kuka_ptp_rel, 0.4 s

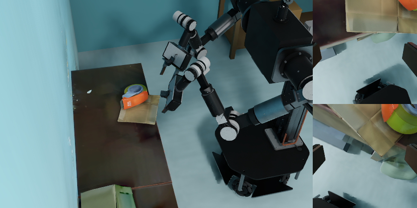R joints 154 -110 -106 -85 6 121 6, 605 -63 159, 46 21 -86, 42 -91 0, 74. L joints -139 -106 119 -97 -25 117 -33, 665 143 169, 26 -39 -88, -36 -89 29, 74. Torso joints 496. Base. Camera 1023 1505 1516, -16 -70 -69, -97 22 0

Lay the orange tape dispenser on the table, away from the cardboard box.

SET_base({forward 20.3, left 0.8, turn_left -0.26})
